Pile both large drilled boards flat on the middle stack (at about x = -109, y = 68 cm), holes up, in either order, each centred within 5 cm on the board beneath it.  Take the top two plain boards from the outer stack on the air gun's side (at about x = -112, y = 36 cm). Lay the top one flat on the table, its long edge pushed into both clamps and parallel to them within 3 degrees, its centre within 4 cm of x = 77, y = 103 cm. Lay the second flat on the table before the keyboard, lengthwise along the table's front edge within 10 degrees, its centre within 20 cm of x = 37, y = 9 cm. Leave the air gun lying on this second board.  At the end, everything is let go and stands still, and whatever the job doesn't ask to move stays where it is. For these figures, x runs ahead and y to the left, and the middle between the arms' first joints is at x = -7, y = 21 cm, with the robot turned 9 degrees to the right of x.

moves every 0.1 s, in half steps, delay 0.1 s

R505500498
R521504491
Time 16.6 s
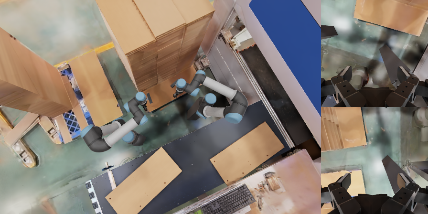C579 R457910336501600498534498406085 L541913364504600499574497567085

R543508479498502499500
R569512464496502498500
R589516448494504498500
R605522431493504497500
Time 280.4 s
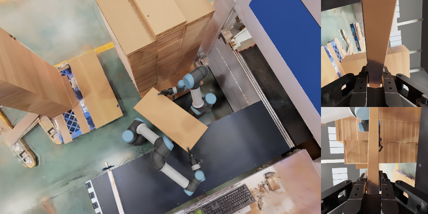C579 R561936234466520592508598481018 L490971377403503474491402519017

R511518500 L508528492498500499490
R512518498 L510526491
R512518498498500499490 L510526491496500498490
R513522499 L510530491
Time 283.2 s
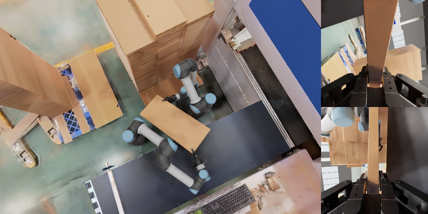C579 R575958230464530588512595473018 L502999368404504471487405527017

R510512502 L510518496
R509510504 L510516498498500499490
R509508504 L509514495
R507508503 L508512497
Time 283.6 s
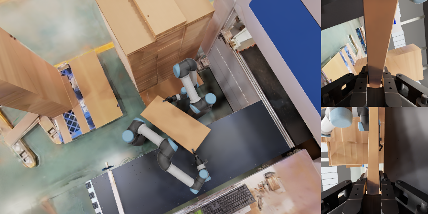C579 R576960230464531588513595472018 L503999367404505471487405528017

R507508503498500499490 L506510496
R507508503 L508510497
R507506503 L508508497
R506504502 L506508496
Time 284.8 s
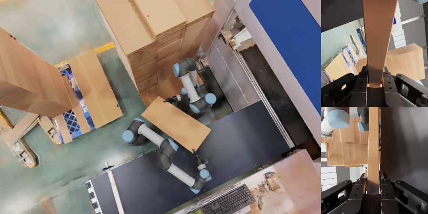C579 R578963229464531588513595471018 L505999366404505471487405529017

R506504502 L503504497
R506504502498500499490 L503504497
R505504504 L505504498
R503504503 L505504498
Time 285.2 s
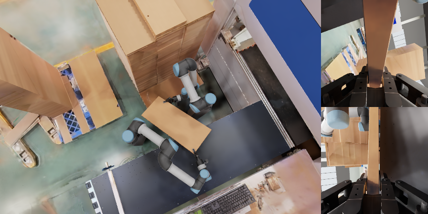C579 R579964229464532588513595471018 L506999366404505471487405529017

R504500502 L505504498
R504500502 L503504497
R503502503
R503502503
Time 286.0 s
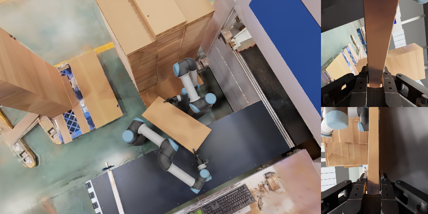C579 R579964229464532588513595471018 L506999366404505471487405529017

R501500503500500500527
R500500500500500500527
R500500500500500500527
R500500500500500500518
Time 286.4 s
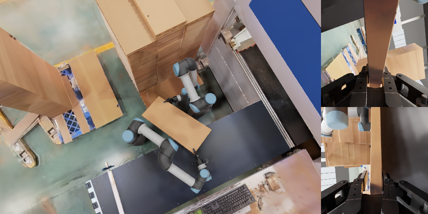C579 R579964230464532588513595471032 L506999366404505471487405529017

R500500500500500500507
hold
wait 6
R493498491
R484496482
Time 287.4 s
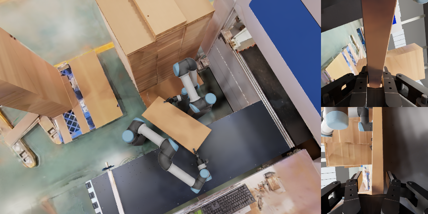C579 R579964230464532588513595471045 L506999366404505471487405529017

R478494475
R478492475
R479490474
R479490474
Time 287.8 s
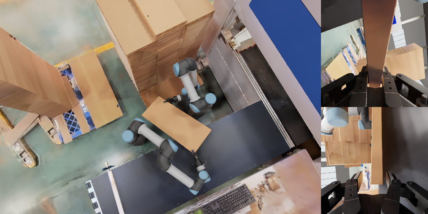C579 R575964226464532588513595471045 L506999366404505471487405529017

R483490480
R483486484
R482480486
R478476484
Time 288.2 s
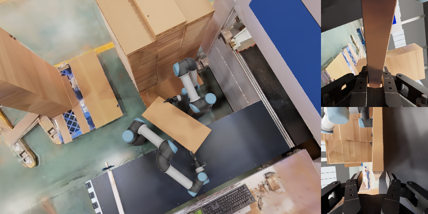C579 R572962222464532588513595471045 L506999366404505471487405529017

R476476484
R476476484
R476474484
R483480489
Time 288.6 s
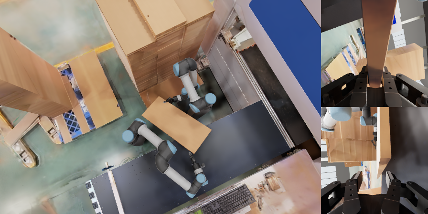C579 R569959220464532588513595471045 L506999366404505471487405529017

R485478494 L500498496
R486474498 L500496494
R483466499 L501494492
R483466499 L501492492
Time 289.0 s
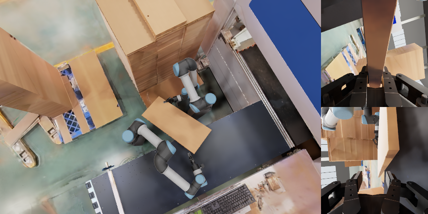C579 R566955219464532588513595471045 L506999366404505472487405529017

R483466499 L499492491
R483468499 L499492491
R486474498 L499494491
R478450506 L499466465505494504490
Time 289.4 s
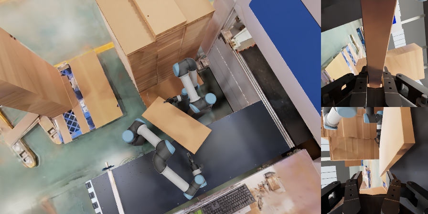C579 R563950219464532588513595471045 L506999365404505472487405529017

R467424512 L497440440510492508490
R459400520 L498414412513488510490
R461402521 L496412405513488510490
R464402524 L497412394514484508490
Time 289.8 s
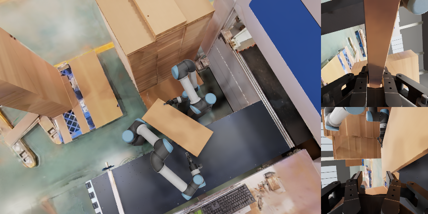C579 R557937221464532588513595471045 L506999355405502468490403522018

R463402526 L496418390513484510490
R473426519 L495444418510486506490
R482452512 L497466445507490505490
R489474506 L499482467504492502490
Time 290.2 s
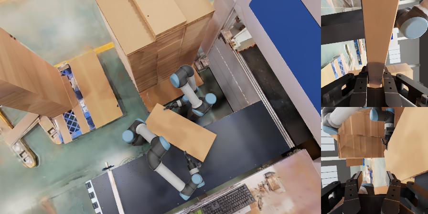C579 R552922225464532588513595471045 L505993339408500460494401514017

R489474506 L499482465503494503490
R488472508 L499484467503494503490
R490472509 L499484465504494502490
R490472509 L499482467504492502490
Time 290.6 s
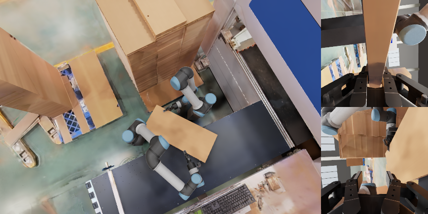C579 R550918227464532588513595471045 L505990334410499457495401512017

R491474507 L499482467504492502490
R491474507 L497484466501492503490
R491474507 L498486464502492501490
R490472509 L498488464503492503490
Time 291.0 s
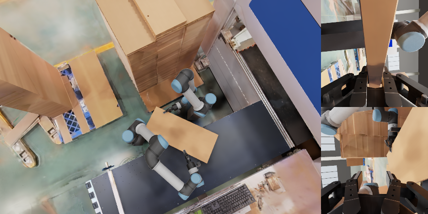C579 R549914228464532588513595471045 L504987328411499454496401510017

R490472509 L497488466504492502490
R490472509 L497488466503492503490
R490472509 L495486465504492502490
R490472509 L498486464503492503490
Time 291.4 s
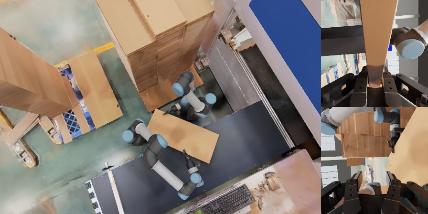C579 R547909229464532588513595471045 L504985323414499450497400507017

R490474509 L497486466504492502490
R493482506 L497490466502492501490
R497490503 L495490465502492501490
R499496502 L496492464501490503490
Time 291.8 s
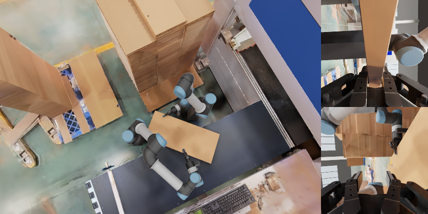C579 R546906230464532588513595471045 L503983317416499446497400505017

L496490464501490503490
L496492464502490501490
L497490462502490501490
L496490464504490502490
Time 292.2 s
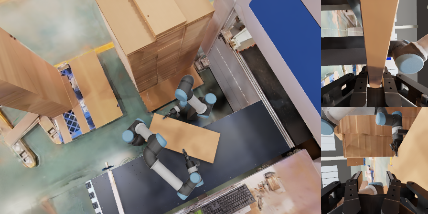C579 R546906230464532588513595471045 L502982312418499442498400504017

L498490464504490502490
L495492465502492501490
L496494464502490501490
L494496463500490500490
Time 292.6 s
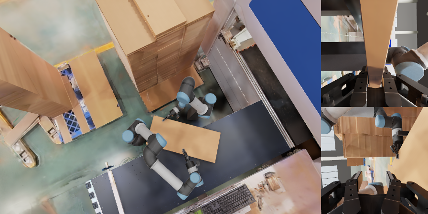C579 R546905230464532588513595471045 L502980305422499437499400502017

L496496464502490501490
L494494463502490501490
L493494465502490501490
L493494465502490501490
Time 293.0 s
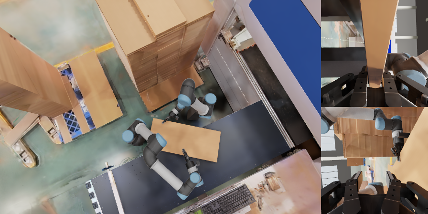C579 R546905230464532588513595471045 L501980299426500433499400501017

L495494465502490501490
L495494465500492500490
L493496465500492500490
L491498464500492500490
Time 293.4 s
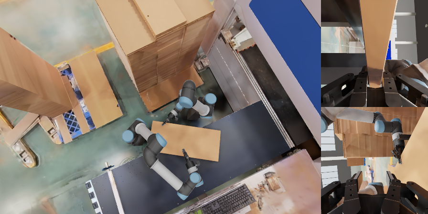C579 R546905230464532588513595471045 L500979294429500429500400500017

L491498466500492500490
L492498466500492500490
L492498466500492500490
L491496464500492500490
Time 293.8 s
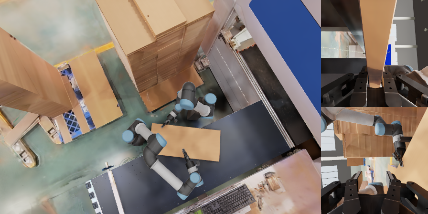C579 R546905230464532588513595471045 L498979288433500426500400500018

L491496466500494500490
L491496466500494500490
L491496466499494502490
L491496464499494502490
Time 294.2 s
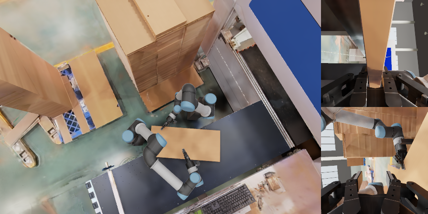C579 R546905230464532588513595471045 L497979283436501423499400500018

L491498464499494502490
L489496465500494500490
L489496465500494500490
L489494465500494500490
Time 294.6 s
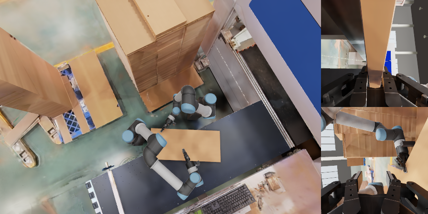C579 R546905230464532588513595471045 L496979276439500421500400500018

L490496468499494502490
L491496479
L493496480499496502490
L496494479
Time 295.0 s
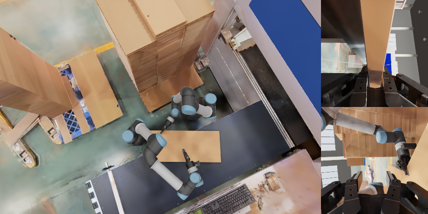C579 R546905230464532588513595471045 L495979271441500419500400500018

L495494472500496500490
L496496474
L494496478500496500490
L495496481
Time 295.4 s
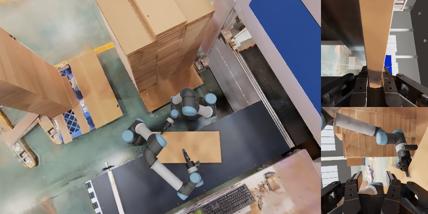C579 R546905230464532588513595471045 L495979268443501418499400500018

L495494481499496502490
L497496481
L496496483
L495496485499496502490
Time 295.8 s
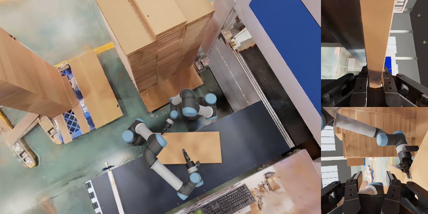C579 R546905230464532588513595471045 L495979265444501417500400500018

L495494487
L495494487
L496496490
L496496490
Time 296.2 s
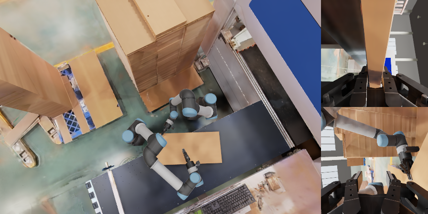C579 R546905230464532588513595471045 L495979263445500416500400500018

L496494490
L496494490
L496494490500498500490
L495494491
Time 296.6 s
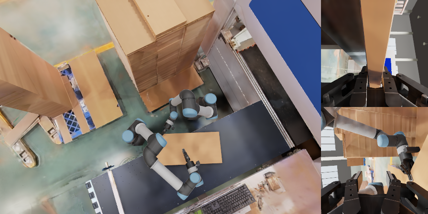C579 R546905230464532588513595471045 L495979262446500416500400500018

L495494491
L495494491
L496494490
L496494490499498502490
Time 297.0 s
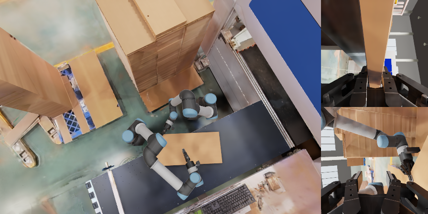C579 R546905230464532588513595471045 L494979261446501416499400499018

L496494490
L495494491
L495496491
L496496494
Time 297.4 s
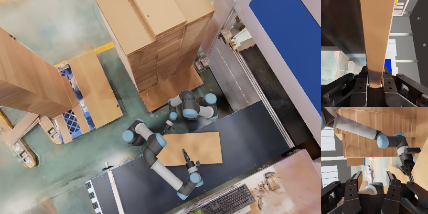C579 R546905231464532588513595471045 L494979260447501415500400499018

L495494496
L495494496
L495494496
L496496498
L498496499
L498496499
L497496501
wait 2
R501494507
R510476528502506496500
R524448558504512491500
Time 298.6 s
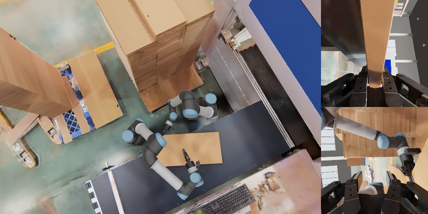C579 R546905231465532588513595471045 L494978259447500415500400500018

R535418588507520483500
R541394615510524480500
R540376636512528477500
R541360650513530473500
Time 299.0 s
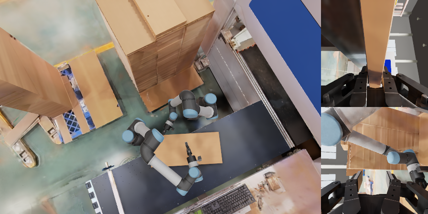C579 R552892245477531592518594473045 L494978259447500415500400500018

R536346658515534469500
R529338659518536468500
R517334657518538468500
R505336648518536468500
